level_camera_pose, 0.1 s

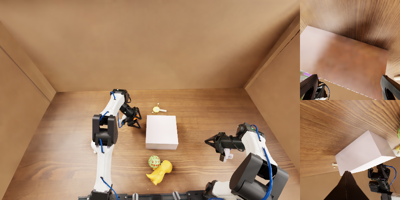R 315 742 299, -62 71 32, -69 -31 -65, 0. L -65 781 443, 60 75 -26, 1 32 95, 81. Camera 873, 0 78 63, 100 0 0
R579685325438571532431469435000 L484695361560575474501532595081

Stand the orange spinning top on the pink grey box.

R586686319450578537425483436000 L479696364549585480504521598081
